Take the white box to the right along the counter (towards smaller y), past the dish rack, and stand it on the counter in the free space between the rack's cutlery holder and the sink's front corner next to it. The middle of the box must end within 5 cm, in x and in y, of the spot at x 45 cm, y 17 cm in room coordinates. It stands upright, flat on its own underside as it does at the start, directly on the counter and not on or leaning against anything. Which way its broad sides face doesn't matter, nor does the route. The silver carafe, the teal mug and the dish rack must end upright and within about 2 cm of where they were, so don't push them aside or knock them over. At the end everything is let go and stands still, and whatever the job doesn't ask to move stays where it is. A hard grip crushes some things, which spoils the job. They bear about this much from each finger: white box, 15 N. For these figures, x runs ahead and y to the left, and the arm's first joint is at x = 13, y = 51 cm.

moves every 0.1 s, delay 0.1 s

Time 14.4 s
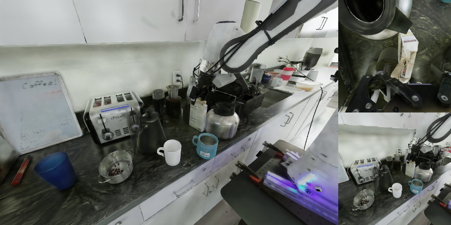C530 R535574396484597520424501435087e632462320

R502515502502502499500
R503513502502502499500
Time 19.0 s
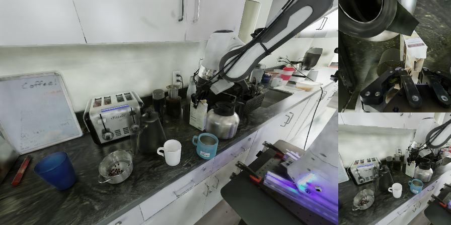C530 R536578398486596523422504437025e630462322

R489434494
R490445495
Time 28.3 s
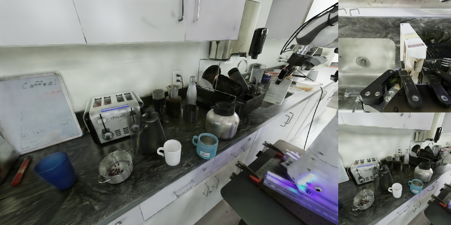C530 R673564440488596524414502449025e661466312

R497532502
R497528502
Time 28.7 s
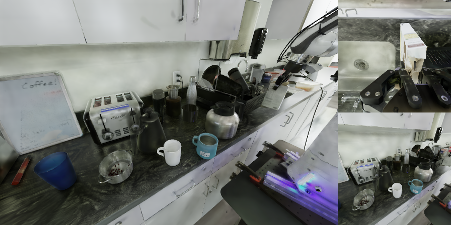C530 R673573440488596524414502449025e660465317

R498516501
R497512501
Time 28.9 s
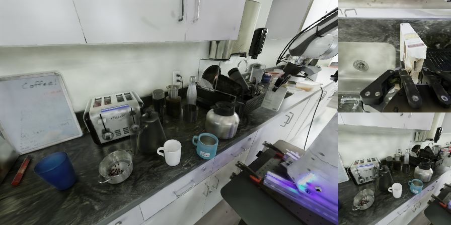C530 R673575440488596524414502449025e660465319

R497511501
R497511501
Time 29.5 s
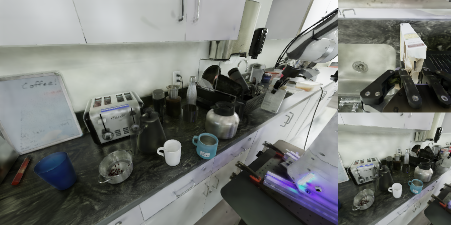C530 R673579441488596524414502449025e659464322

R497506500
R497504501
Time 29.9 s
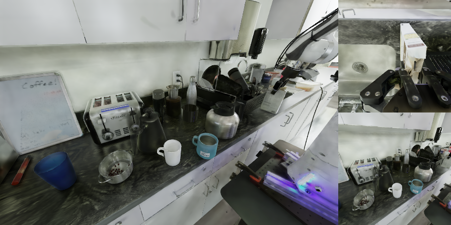C530 R673580441488596524414502449025e659464322

R497504500
R498503500
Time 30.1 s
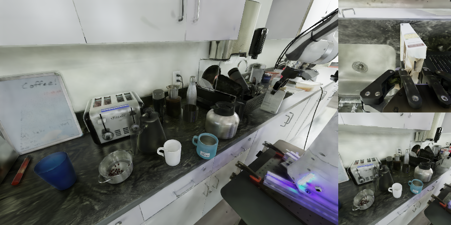C530 R673580441488596524414502449025e658464322

hold
hold
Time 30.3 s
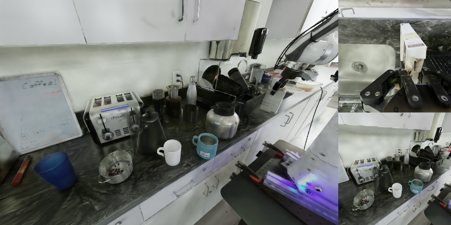C530 R672581441488596524414502449025e658464322

hold
hold
R500500500500500500540
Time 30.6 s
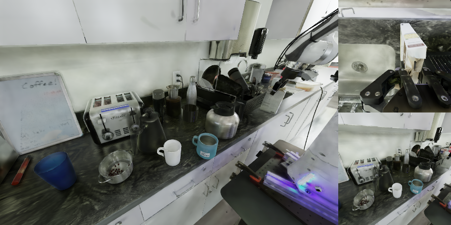C530 R672581441488596524414503449025e658464323

R500500500500500500540
R500500500500500500540
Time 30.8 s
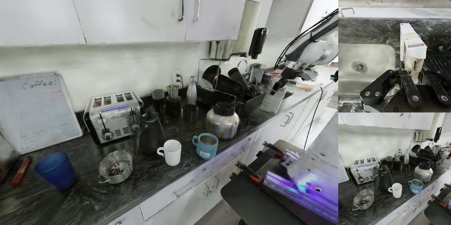C530 R672581441488596524414503449031e658464323

R500500500500500500538
R500500500500500500526
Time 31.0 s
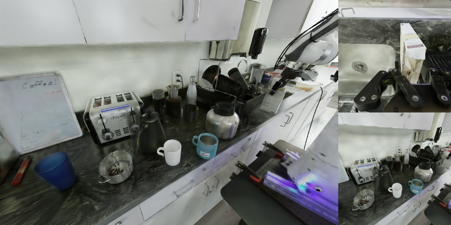C530 R672581441488596524414503449055e658464323

R500499500500500500514
hold
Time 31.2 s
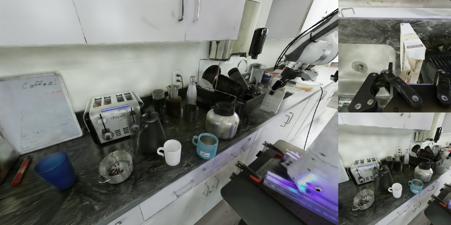C530 R672581441488596524414503449074e658464323

hold
hold
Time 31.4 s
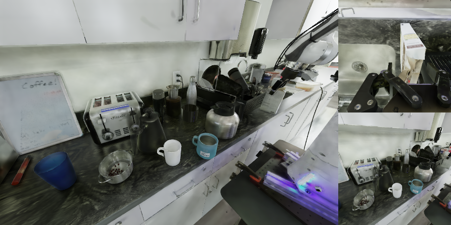C530 R672581441488596524414503449075e658464323

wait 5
R501490497
R502481495
R504464491
R506448485
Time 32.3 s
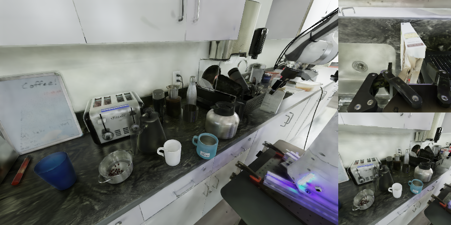C530 R672580441489596525415503448075e658464322

R507438481
R507434478
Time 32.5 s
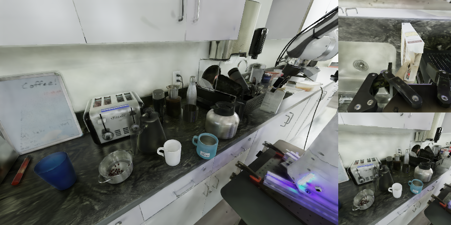C530 R673577441489597524415504447075e658464320

R506444478
R505455479
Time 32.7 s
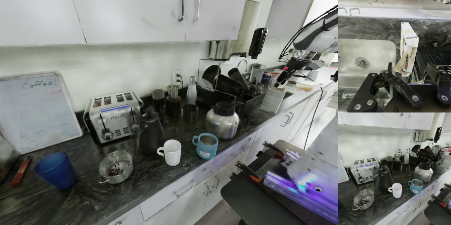C530 R674566439488596524415503447075e660465313

R504472483
R503485487499503499500
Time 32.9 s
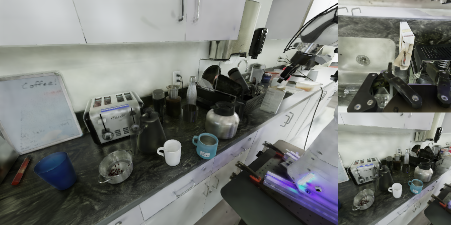C530 R674560438487596526415502447075e662466308

R503492490498503498500
R503495490498503498500
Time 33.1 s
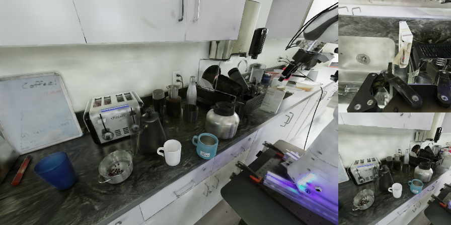C530 R674558437486596526415502447075e662467306

R503496490498503498500
R504496490498503498500
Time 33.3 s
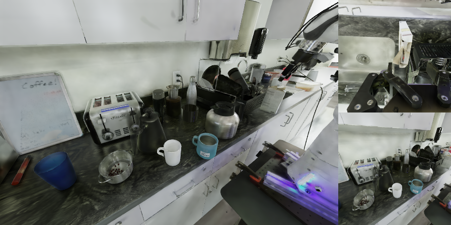C530 R674558437487596526415502447075e662467306

R503495492
R501495494
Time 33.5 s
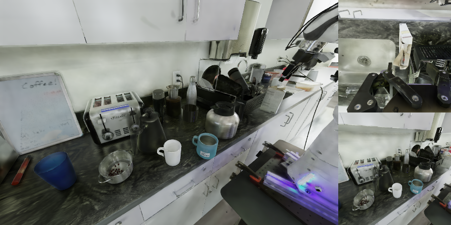C530 R675558436488596525415503448075e662467306

R500496496
R499498497
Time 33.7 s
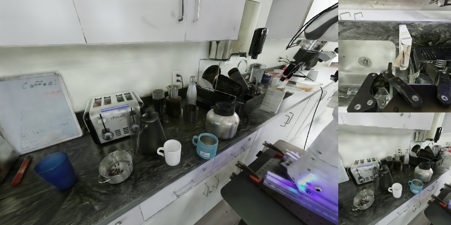C530 R675557435489596524414503449075e662467305

hold
R499502499
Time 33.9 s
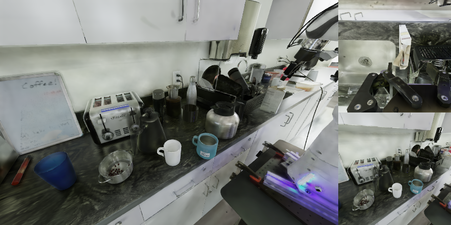C530 R675556435489596525414503449075e663467304

R499503500
R499503500
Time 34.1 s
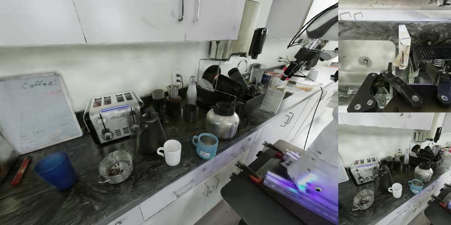C530 R675556434488596525414503449075e663467303

R500502501
hold
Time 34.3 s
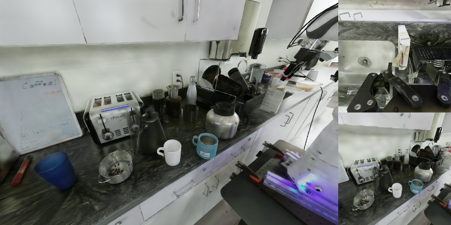C530 R675557434488596524414503449075e663467303

R501500502
R501500502
R501500502
R501500502
R501500502
R501500502
R501500502
hold
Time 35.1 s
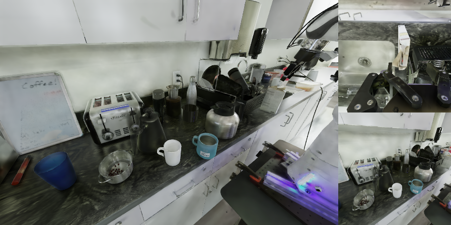C530 R675557434488596525414503449075e663467303

hold
hold
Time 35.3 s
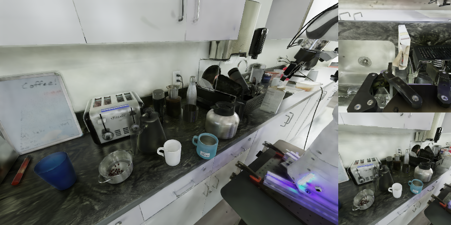C530 R675557434488596525414503449075e663467303

hold
hold
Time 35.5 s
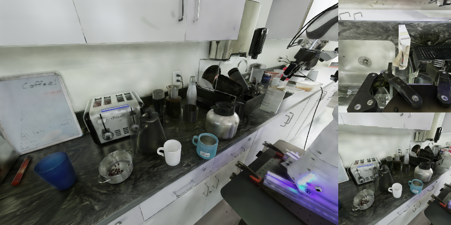C530 R675557434488596525414503449075e663467303

hold
hold
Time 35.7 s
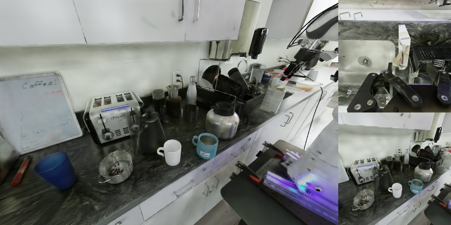C530 R675557434488596525414503449075e663467303

done
